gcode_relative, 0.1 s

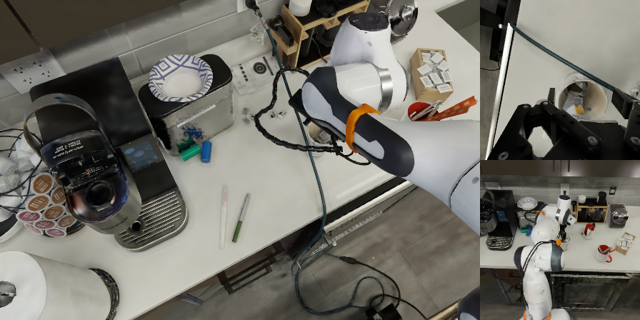R 639 -38 153, -5 6 -100, 94 33 -2, 80. Camera 334 342 902, 39 -19 -90, -43 -90 0

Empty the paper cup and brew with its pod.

G91 G1 X1.0 Y-6.5 Z2.3 A-0.6 B-0.2 C-0.7 S87.6
